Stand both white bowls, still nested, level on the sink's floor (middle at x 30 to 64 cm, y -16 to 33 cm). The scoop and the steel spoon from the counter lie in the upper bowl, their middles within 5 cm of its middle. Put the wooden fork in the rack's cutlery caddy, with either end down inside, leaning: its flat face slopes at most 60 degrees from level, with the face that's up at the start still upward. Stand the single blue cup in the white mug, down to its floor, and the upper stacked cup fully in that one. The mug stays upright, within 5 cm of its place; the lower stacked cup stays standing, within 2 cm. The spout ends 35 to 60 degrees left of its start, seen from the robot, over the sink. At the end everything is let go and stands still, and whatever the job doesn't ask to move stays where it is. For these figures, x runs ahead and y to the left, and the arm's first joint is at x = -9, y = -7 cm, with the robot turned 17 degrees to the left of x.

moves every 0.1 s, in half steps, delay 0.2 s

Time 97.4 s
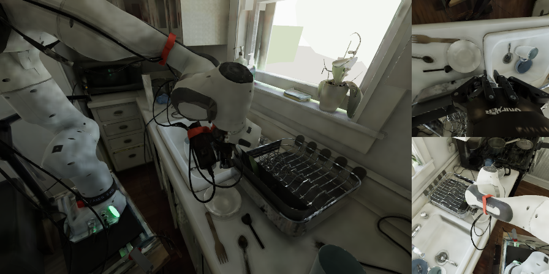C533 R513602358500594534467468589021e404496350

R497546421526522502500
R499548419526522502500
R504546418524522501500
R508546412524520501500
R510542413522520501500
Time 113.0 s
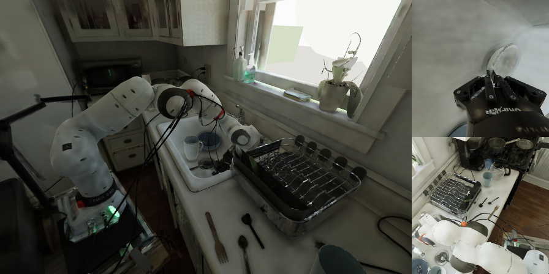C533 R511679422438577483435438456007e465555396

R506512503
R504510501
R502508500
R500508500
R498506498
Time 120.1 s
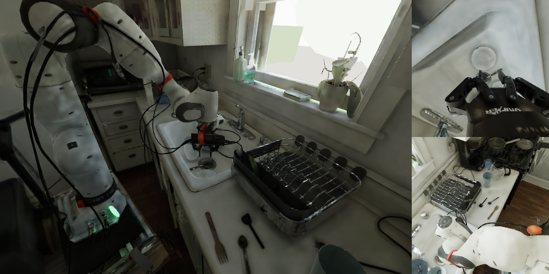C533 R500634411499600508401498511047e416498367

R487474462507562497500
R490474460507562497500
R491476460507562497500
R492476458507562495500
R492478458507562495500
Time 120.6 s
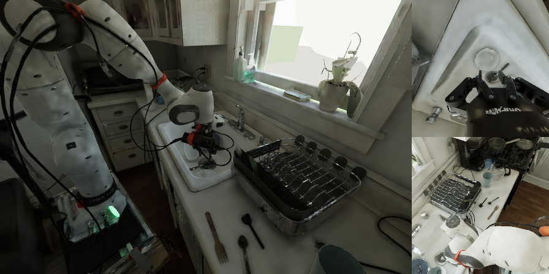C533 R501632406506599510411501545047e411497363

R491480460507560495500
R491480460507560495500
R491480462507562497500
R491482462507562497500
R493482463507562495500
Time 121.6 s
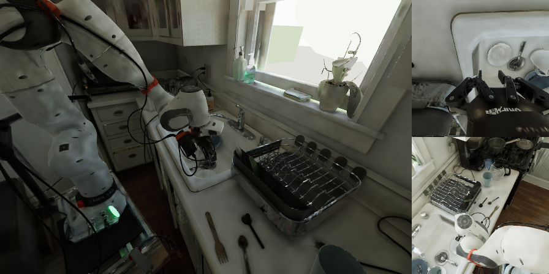C533 R506629393521598507461502592047e405496359

R513484421503546492500
R516486415501544492500
R518488414501542492500
R520490414501542492500
R523492410501542492500
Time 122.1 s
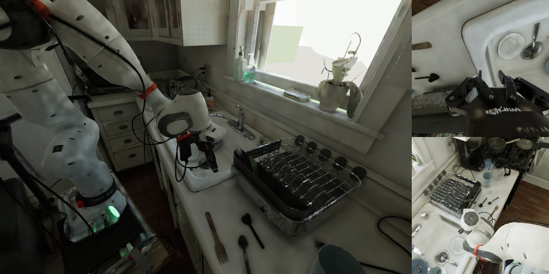C533 R511627380528596501486503599047e404496358

R525494411501544492500
R529498413501542492500
R533500412501542492500
R537502410501544492500
R541500411501544492500
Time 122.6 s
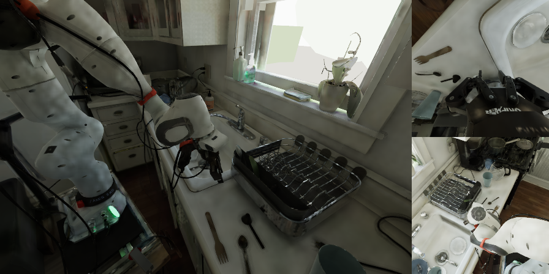C533 R517625363534594494508503600047e406496357

R543500409501544492500
R545500409501542492500
R544500415501540494500
R535502436501532496500
R530502444501528496500
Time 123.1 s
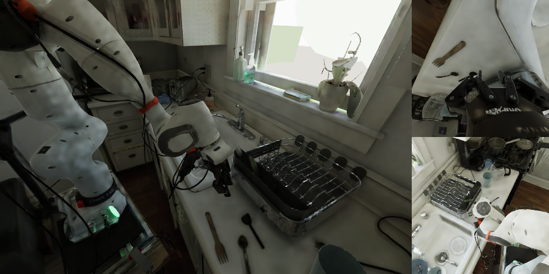C533 R523625347537592486530502595047e410496356

R527502451501526496500
R525500451501526496500
R521500454501524496500
R518500458501522496500
R516500462500518498500
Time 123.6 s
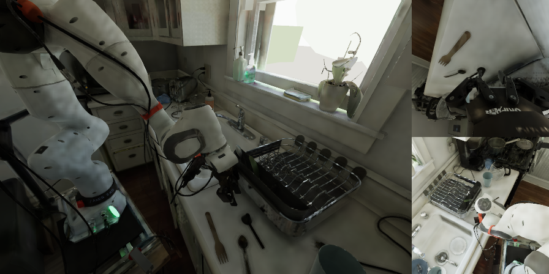C533 R528625340538591482541501591047e415497355

R513498464500518498500
R513498464500516498500
R513498465500516498500
R511498465500516498500
R508498471500514498500
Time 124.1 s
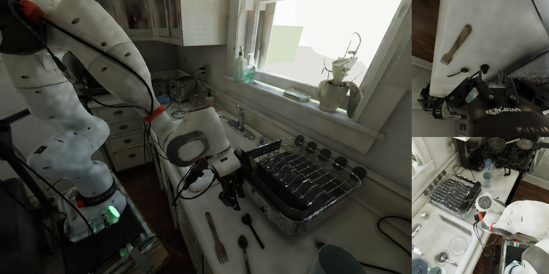C533 R530625336538590480546500589047e417498354

R505498477500512498500
R505498480500510500500
R503498482500510500500
R503498482500510500500
R502498484500510500500
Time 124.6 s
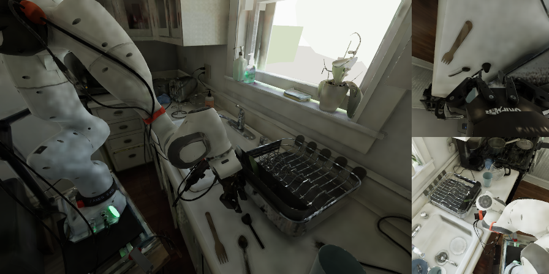C533 R531625334539590479548500588047e418498353

R500498486500508500500
R499500490
R499500494
hold
hold
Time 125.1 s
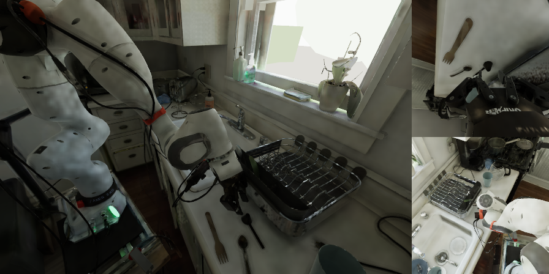C533 R531625332539590478552499586047e418498353

hold
hold
hold
hold
hold
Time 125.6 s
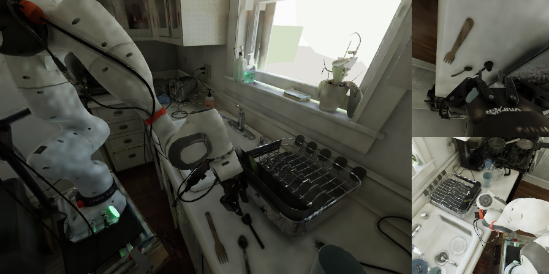C533 R531625332538590478552499585047e418498353

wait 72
R502504498500490502500
R503506496501482504500
R505508495501476506500
R507510495501472504500
R510510497501470504500
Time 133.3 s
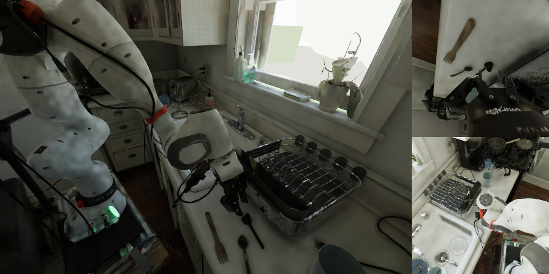C533 R530625332536591480548500588047e418498353

R512512498502468502500
R514514498502468502500
R515516494502468502500
R523528491500476500500
R528540488500486500500
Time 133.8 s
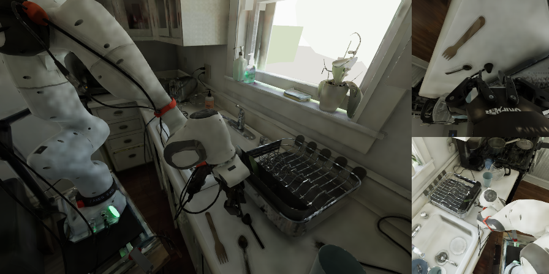C533 R530626332535593489531500595047e419498354

R530536488498492498500
R536538489
R540534488
R542532488
R540528488
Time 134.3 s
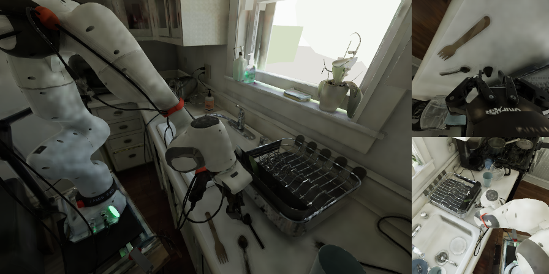C533 R531631332535593491525500597047e422499353

R540526488
R538526487
R536526487
R534524487
R534524487
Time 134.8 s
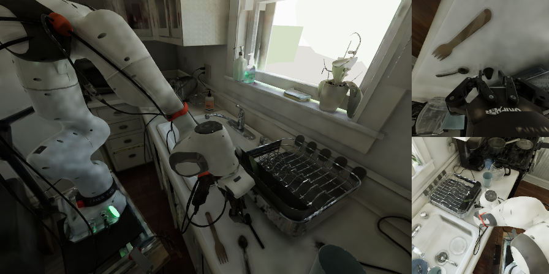C533 R533634331535593491525500597047e427501353

R532518488
R530514488
R530512490
R528510490
R528508490
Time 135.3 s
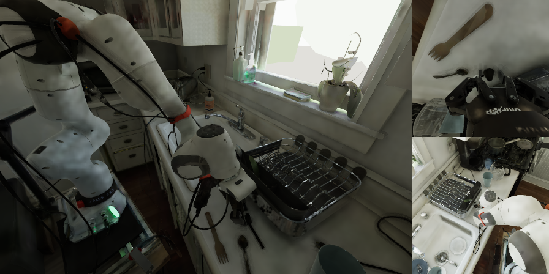C533 R533636331534593491525500597047e429502353

R526508490
R521510491
R515508494
R508506497
R504500501
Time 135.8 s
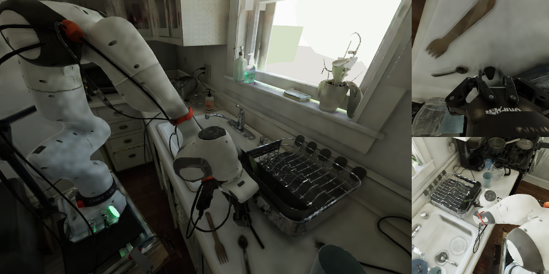C533 R536637330536593491525500597047e431503352

hold
R498496502
R496496499
R496496499
R496496499
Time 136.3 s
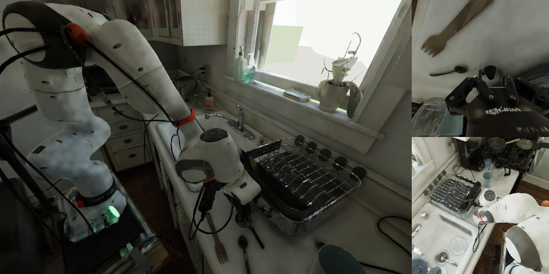C533 R537637330537593491525500597047e433504352

R496496501
R496496501
R496496501
R496496501
R496496501
R496498501
R496498501
R496498501
R496498501
R496500501
R496500501
R496502501
R496502501
R496502501
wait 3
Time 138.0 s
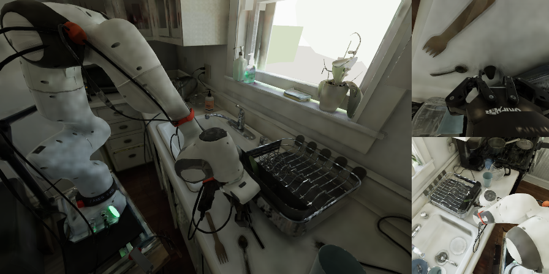C533 R537637330536593491525500597047e432503352

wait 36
R502502500500500500460
R500504500500500500460
R500502500500500500460
R500502500500500500466
R500502500500500500467
R500502500500500500467
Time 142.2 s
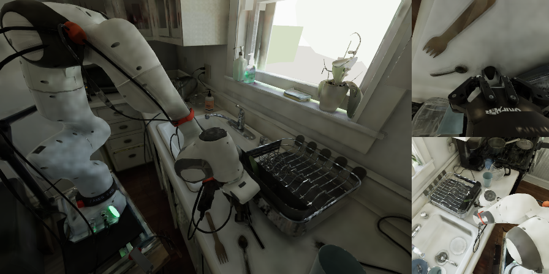C533 R537637330536593491525500597033e432503352

R494490501
R485476504502502502490
R464464511502504512490
R445454518505506521490
R434450537505512519490
R428452552506516517490
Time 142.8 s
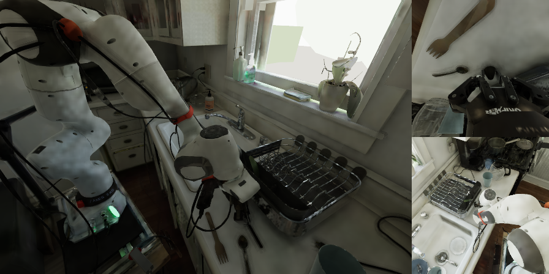C533 R533635331531595492526500597033e428502353

R434462551505516511490
R431472559503518508490
R432476563501520506490
R432478567501520506490
R435478574501522506490
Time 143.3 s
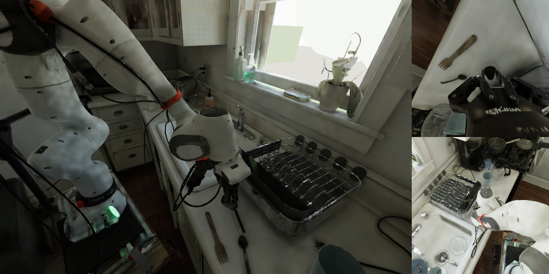C533 R523628341522597493536499593033e416498356

R436476578501522504490
R441478576501522504490
R446480579499526504490
R454484582497530504490
R460488581496530501490
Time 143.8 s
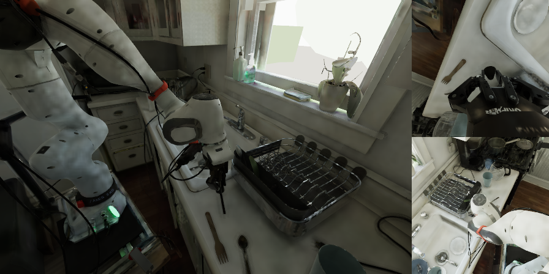C533 R513625356516598492548499587033e406496358

R470492585496532501490
R478498586494534501490
R484500585494534501490
R494500586494536501490
R501500589494536501490
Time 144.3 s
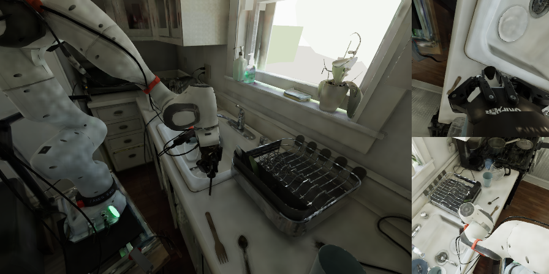C533 R506624373511599488565502576033e402496362

R507502590494534501490
R509516594493536503490
R511526596495538503490
R514532589495536503490
R512550583495530505490
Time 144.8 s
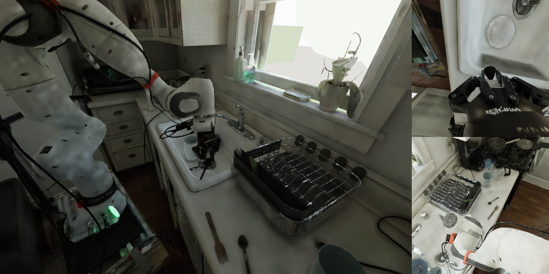C533 R503624389507598483581504559033e405496365

R513564577493524507490
R512570570493520509490
R511584564495516509490
R512594556495512509490
R511598550495510509490
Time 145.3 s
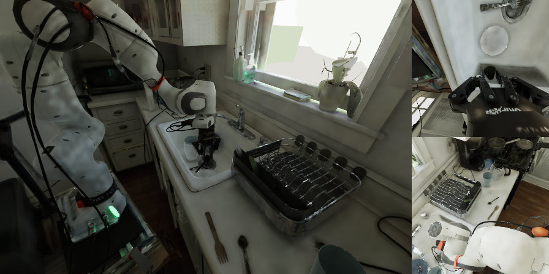C533 R502633402501597478589509545033e417499368

R509602548495510509490
R510604546495508509490
R512600544495508509490
R513578534497506508490
R516568533497506506490
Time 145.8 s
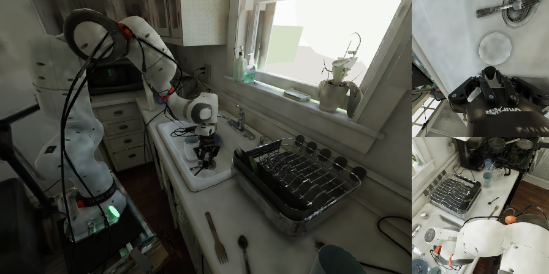C533 R500649408494596474590516540033e432505371

R514558526497506504490
R512554526495504503490
R511550524
R509544521
R509538520498502502490
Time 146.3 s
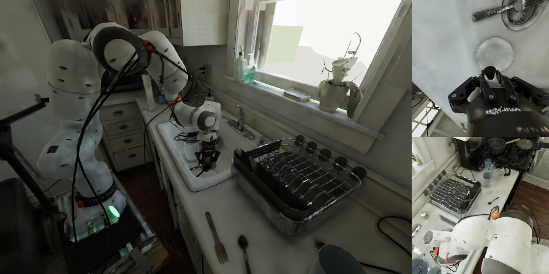C533 R501658411490596472591520537033e442511374

R510534518
R510532518
R510532516498502502490
R510532516
R510528514
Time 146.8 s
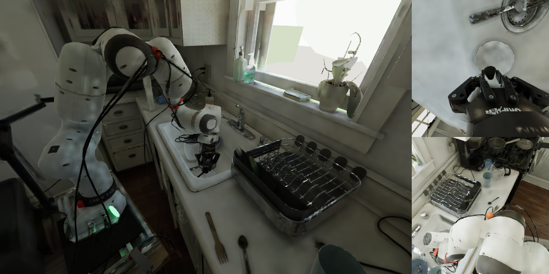C533 R500662413489595471591521535033e445514376

R510522514
R508518511
R509514509
R509514509
R509514509
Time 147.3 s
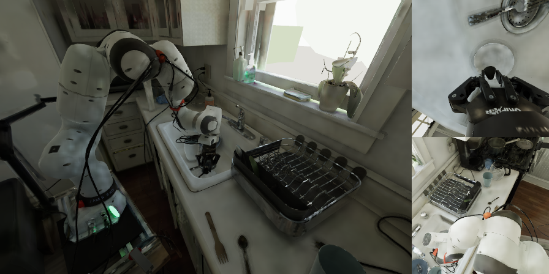C533 R501664413488595471591522535033e447515377

R507512509
R503510507
R502506502
hold
hold
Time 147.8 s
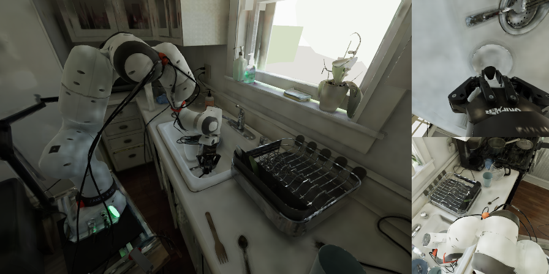C533 R501666414488595471591522535033e448517378

hold
hold
hold
hold
hold
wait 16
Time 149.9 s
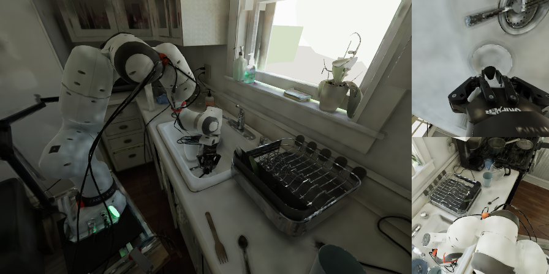C533 R502665414489595471591522535033e449517378

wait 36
R497518508
R496532512
R494544515
R495548518
R500544516
R505538511
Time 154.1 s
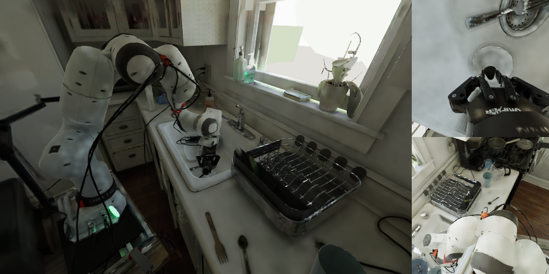C533 R500669415488595472591522535033e449518378

R511534510
R515532508
R517530508
R517532508
R517530508
